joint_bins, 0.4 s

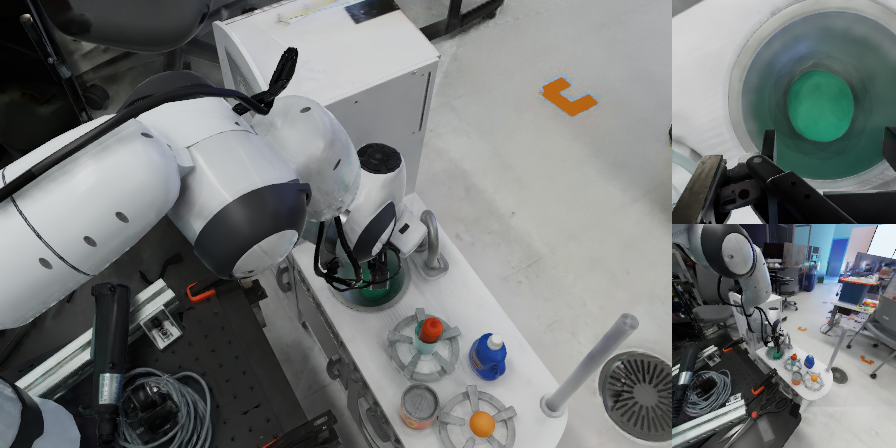R joints 8 75 6 -87 -25 161 55, 595 174 45, 3 -1 -100, 36 93 1, 75. Camera 272 -329 1133, 23 48 -84, 90 -43 0

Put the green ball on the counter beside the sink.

129 128 127 128 130 128 127 218
